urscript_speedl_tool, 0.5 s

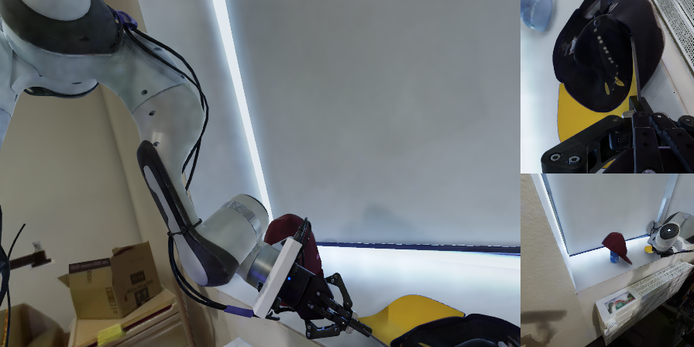R 104 304 455, 70 61 -36, -69 70 -16, 0. Camera 362, 0 -1 100, 96 26 0

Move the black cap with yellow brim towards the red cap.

speedl(in_tool([0.006, -0.060, -0.052, 0.00, 0.00, 0.00]), a=5)
rq_move(254)
